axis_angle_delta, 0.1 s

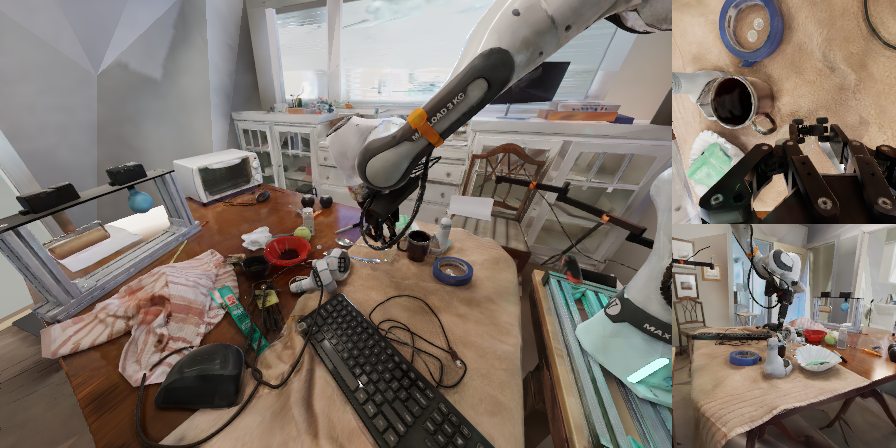R 522 -3 124, -31 -28 -91, 32 87 -38, 37. Camera 360 544 498, 46 -73 -51, -85 -52 -2

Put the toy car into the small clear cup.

position: 0.9 -0.1 -0.3; rotation: -0.37 -0.02 -0.93 14.0; gripper: 0.0
